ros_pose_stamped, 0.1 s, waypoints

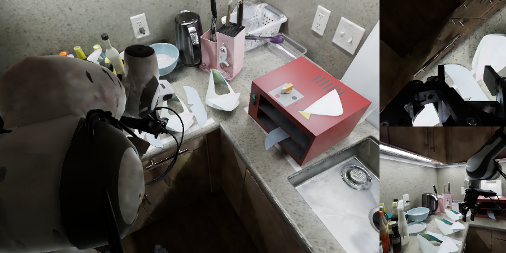R 487 79 178, -1 17 -99, 20 97 16, 54. Camera -11 -174 862, 60 13 -79, 8 -99 -10
pose: {position: {x: 0.4867, y: 0.0788, z: 0.1776}, orientation: {x: -0.101, y: -0.991, z: -0.084, w: 0.012}}
gripper: {position: 0.0541}

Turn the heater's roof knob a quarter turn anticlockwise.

pose: {position: {x: 0.5101, y: -0.0058, z: 0.2043}, orientation: {x: -0.171, y: -0.983, z: -0.064, w: 0.017}}
gripper: {position: 0.0545}
